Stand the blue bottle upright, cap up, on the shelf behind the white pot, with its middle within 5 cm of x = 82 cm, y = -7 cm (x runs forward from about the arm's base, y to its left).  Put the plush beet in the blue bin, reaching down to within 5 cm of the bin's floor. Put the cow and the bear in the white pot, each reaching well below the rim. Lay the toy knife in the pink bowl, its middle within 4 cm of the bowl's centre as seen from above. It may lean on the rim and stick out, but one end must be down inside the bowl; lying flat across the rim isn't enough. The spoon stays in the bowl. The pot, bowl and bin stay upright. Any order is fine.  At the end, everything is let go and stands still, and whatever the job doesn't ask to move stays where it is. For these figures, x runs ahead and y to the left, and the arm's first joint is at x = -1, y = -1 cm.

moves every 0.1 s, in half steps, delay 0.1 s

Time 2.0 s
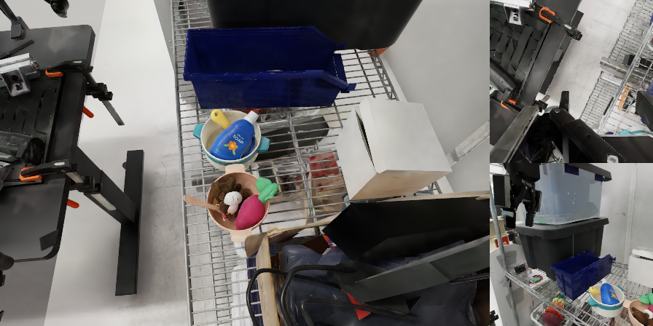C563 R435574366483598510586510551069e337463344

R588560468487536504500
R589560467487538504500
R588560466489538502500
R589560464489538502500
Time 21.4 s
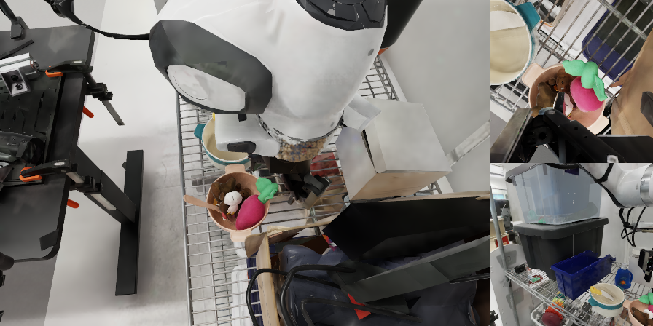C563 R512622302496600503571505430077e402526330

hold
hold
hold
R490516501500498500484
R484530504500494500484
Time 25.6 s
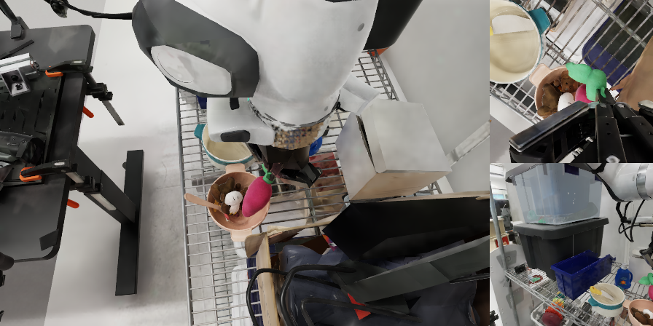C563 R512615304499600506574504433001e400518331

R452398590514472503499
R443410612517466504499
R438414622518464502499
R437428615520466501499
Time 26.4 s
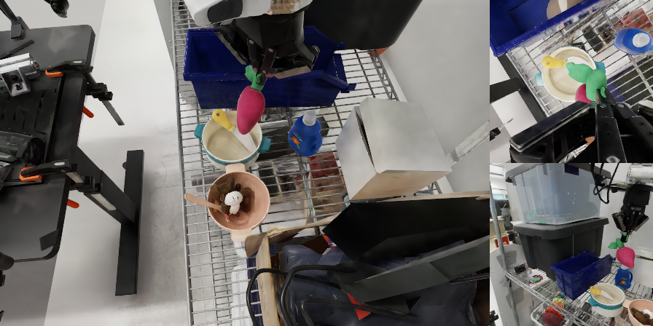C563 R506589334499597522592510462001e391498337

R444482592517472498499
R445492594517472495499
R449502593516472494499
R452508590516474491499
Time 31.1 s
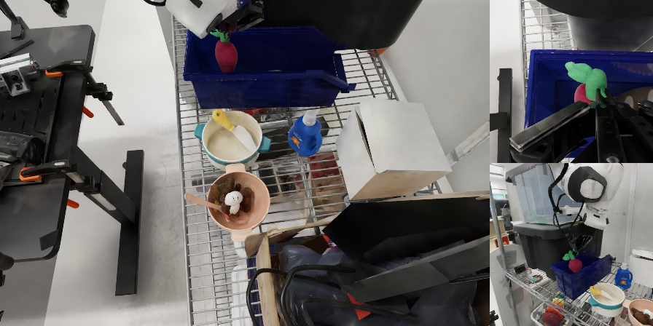C563 R491611377496589546600502506001e389495343

R491562502
R494552505
R494544505
R497538506
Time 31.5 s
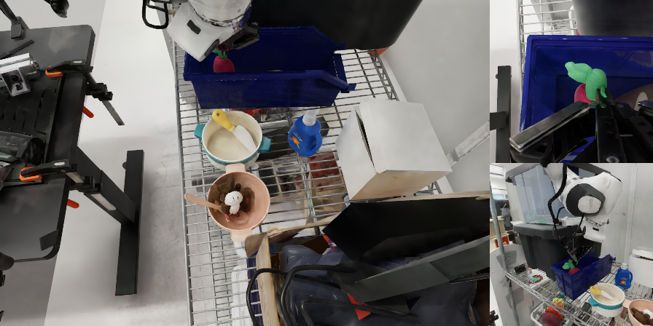C563 R490621376496589546600502506001e392499343

R497534506
R498528507
R498526507
R498524507
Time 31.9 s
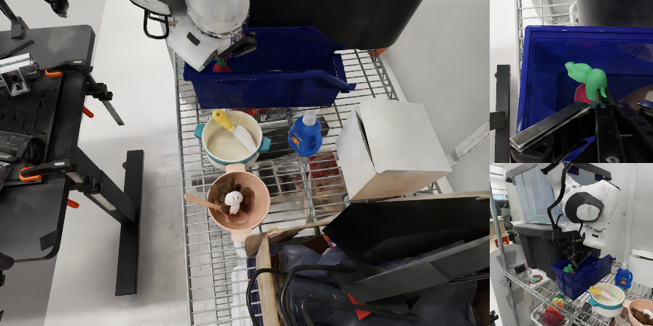C563 R489625376496589546600502506001e393500344

R500522506
R500522506
R500516506
R501512507504498496499
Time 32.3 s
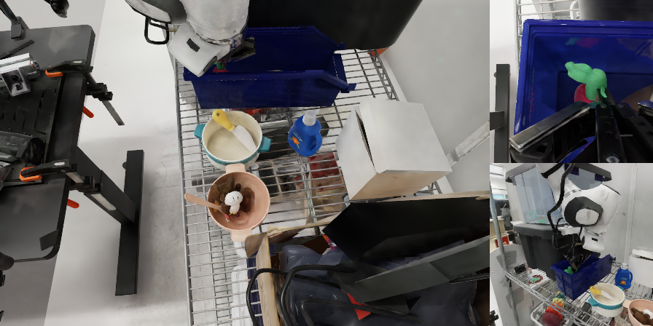C563 R488628376496589545600502506001e393502344

R501506507504498496499
R503504506
R501502504
R501502504
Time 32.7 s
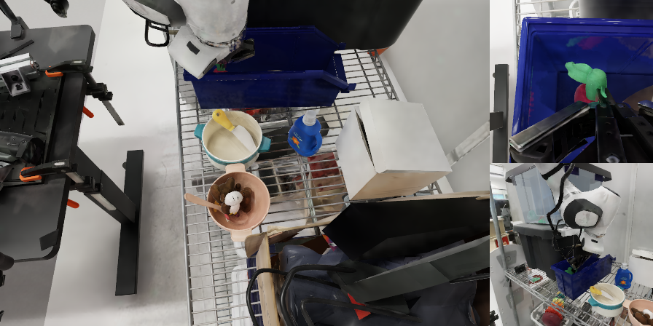C563 R488629376496589546600501506001e394502344

R501502504
hold
hold
hold
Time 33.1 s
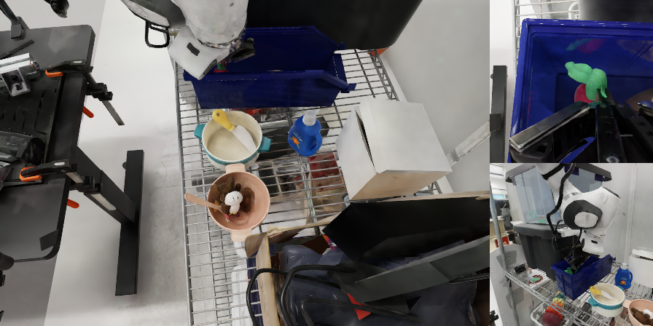C563 R488629377497588547600500507001e394502343

hold
hold
hold
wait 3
R500500500500500500532
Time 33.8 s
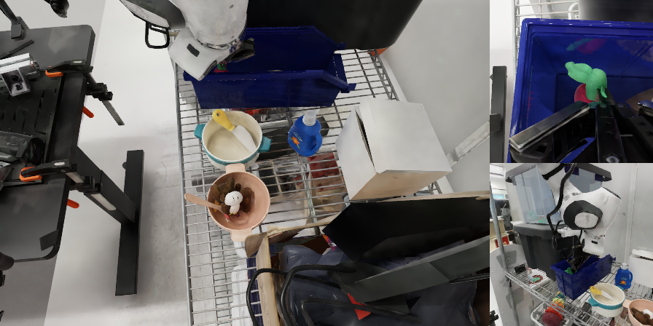C563 R488629377497588547600500507001e394502342

R500500500500500500532
R500500500500500500529
R500500500500500500519
R500460500500500500509
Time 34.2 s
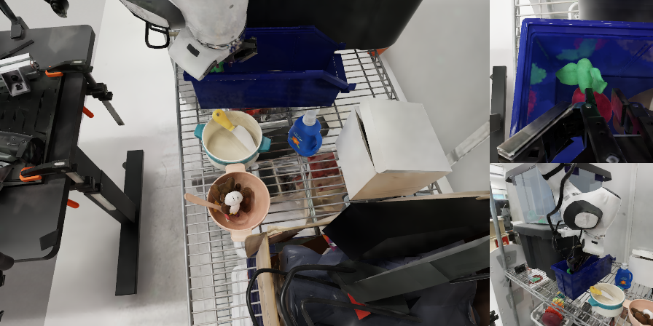C563 R488629377497588547600500507028e394502342

R500422500
R501390483496496501500
R497368467491492502500
R493400436481486506500
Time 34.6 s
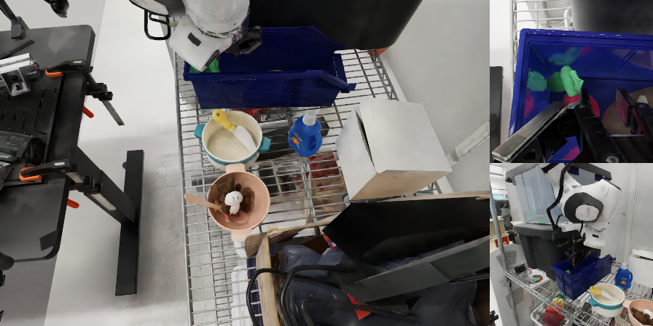C563 R491622377499588547600497508033e392499342

R491442410476484509500
R495482396471480510500
R494504419477486510500
R501514421476484509500
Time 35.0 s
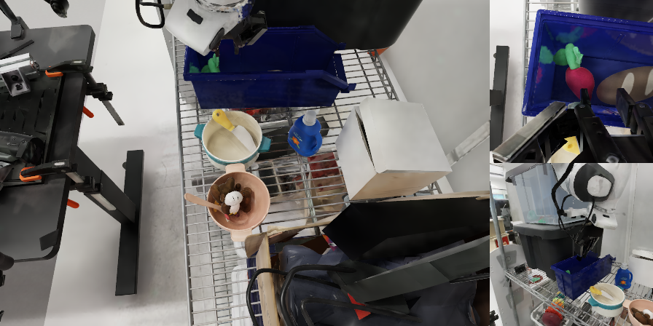C563 R491612366496592539599498515033e389495341

R506516418474480510500
R511518406471476510500
R510514423478480509500
R512518418477480510500
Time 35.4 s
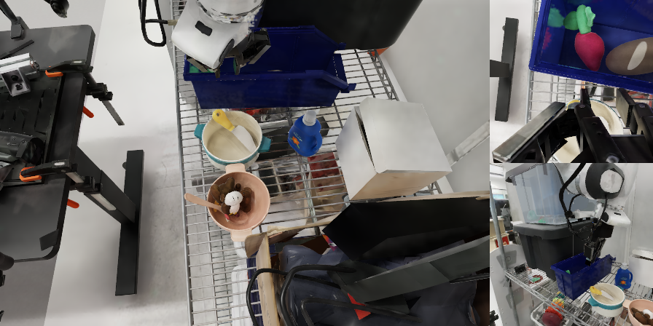C563 R492614354491595529597502523033e390497341

R512520413475478512500
R514522403473474512500
R512518421477480510500
R513522420477480510500
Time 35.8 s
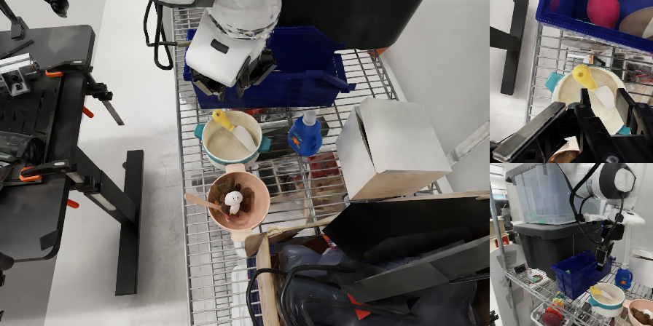C563 R493617343487597519595507531033e393502340

R514524414475478512500
R516526402474476513500
R513520420478480512500
R513524417477480513500
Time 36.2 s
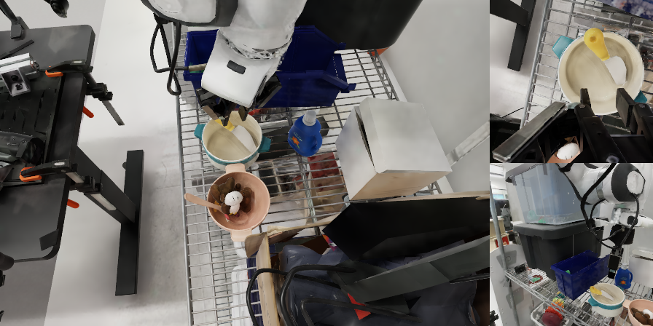C563 R495621332483598508591513539033e397508339

R515526413477478513500
R515528404474478513500
R513524417478482512500
R513522423480484513500
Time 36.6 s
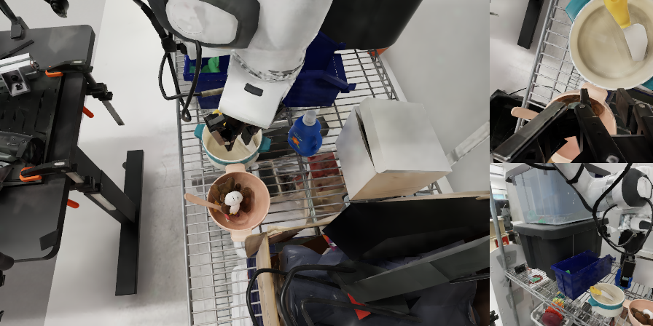C563 R496625321479598498587520546033e400515338

R513516431481486512500
R513510437483486511500
R512508442484488509500
R508504449485490511500
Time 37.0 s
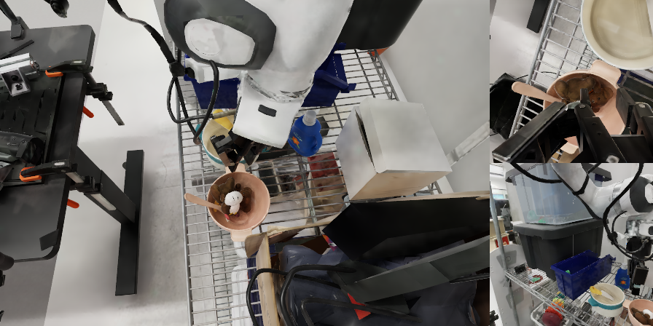C563 R498629314476597491583525550033e402523337

R508502455487490509500
R506500459488492508500
R505498461488492508500
R503496462488494508500
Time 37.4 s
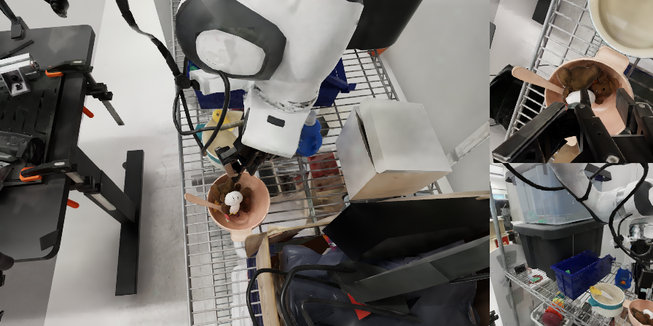C563 R499631310474596487581528552033e403529336

R503496462487494507500
R501494466488494505500
R501492472490496507500
R498490477491496505500
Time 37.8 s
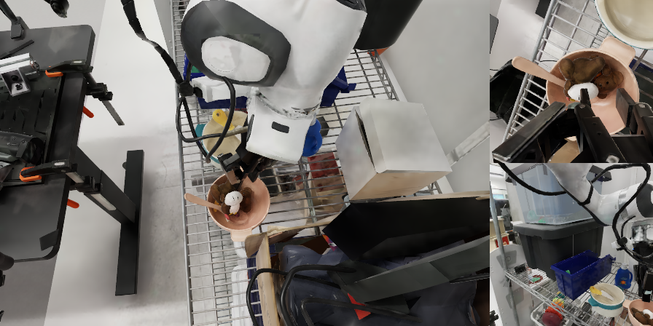C563 R499632307474595485579530553033e404532335

R500488479491496505500e503520497
R498488480491498505500
R498488480493498504500
R499490484494498503500
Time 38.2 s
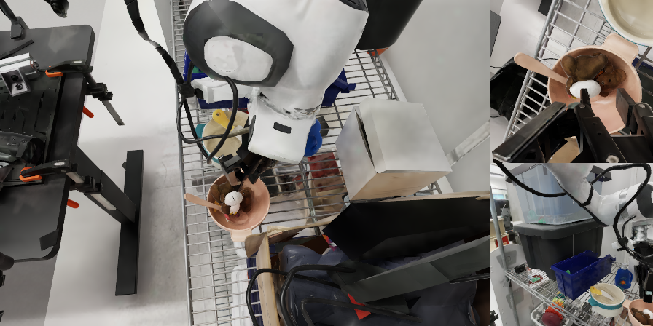C563 R499632306473595483579532553033e404533335

R500492489
R500496494
hold
hold
